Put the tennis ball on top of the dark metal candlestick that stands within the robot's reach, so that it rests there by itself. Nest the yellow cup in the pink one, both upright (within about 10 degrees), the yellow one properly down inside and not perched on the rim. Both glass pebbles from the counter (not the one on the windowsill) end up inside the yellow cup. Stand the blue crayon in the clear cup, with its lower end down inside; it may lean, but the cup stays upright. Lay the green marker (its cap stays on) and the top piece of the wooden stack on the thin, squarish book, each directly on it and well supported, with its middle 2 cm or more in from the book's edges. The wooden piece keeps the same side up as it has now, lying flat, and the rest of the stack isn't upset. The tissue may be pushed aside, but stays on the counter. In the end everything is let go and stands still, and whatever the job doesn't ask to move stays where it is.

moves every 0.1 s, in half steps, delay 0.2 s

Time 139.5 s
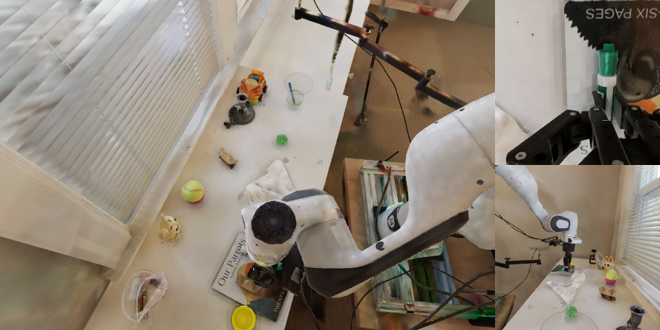C563 R511695276500600500456500410025e613575305

hold
hold
hold
R497464503500500500540
R494430506500500500540
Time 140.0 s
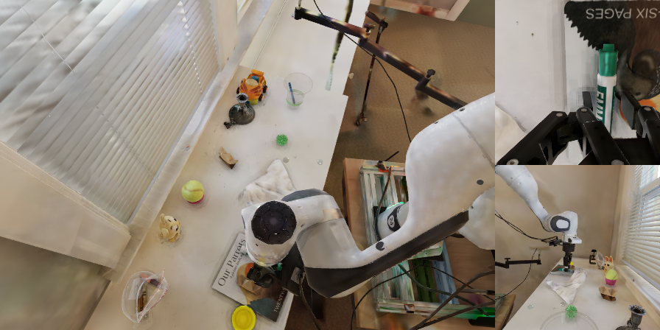C563 R511695276500600500456500410036e613575305

R480410522501500497540
R470402537501498497539
R456416557501498497529
R446436571503496497520
R442450579503494495510
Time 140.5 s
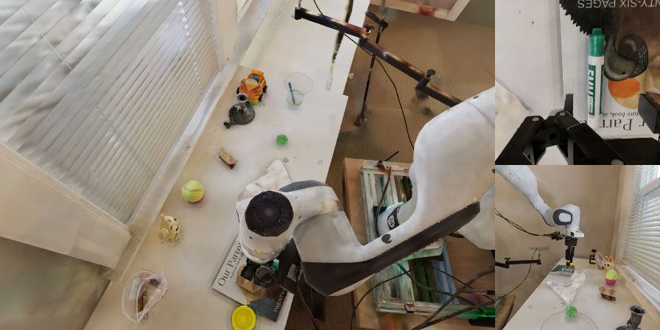C563 R506685277499600499455498411073e615574306

R455470560503494495500
R450480557503494495500
R443486557502494493500
R434486567502494493500
R447490556502496493500
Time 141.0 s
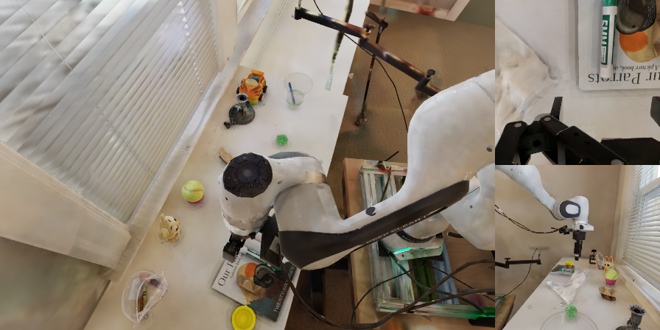C563 R497676287498600499455498411088e612575307

R441492558502496493500
R440494560502494493500
R430492568502494493500
R445494556503494495500
R441498558503494495500
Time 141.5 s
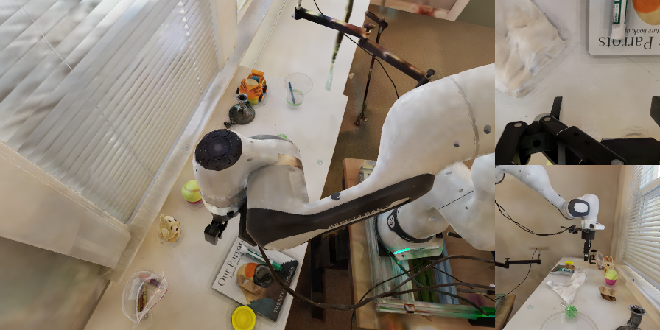C563 R487674297498600499456498410088e604577304

R438500561502494493500
R430500568502494493500
R443502557502496493500
R443506557502496493500
R448510551500494494500
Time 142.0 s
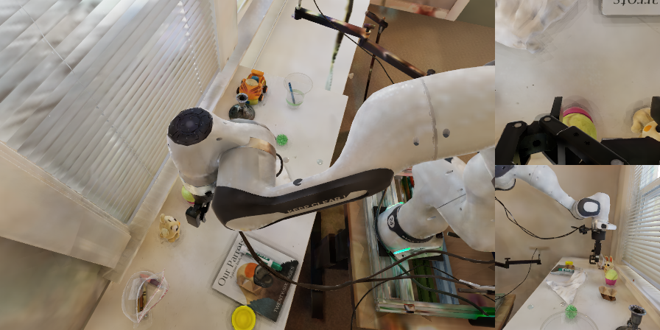C563 R476673307498600499456499410088e595580302

R448508551501494496500
R453508549501494496500
R460506545501494496500
R471504533501496496500
R478504529501496496500
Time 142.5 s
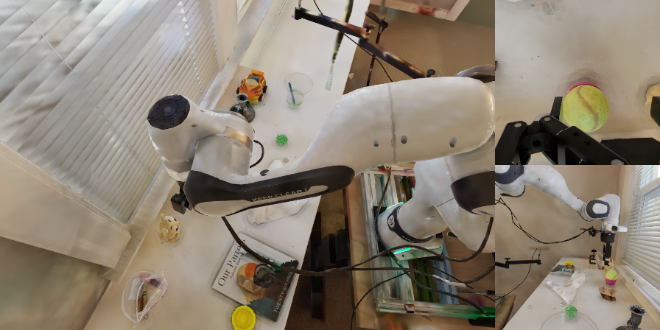C563 R467675315498600500457499410088e586584301

R483506525500496494500
R484508522500496494500
R485508524500496494500
R487510523501494496500
R487510523501494496500
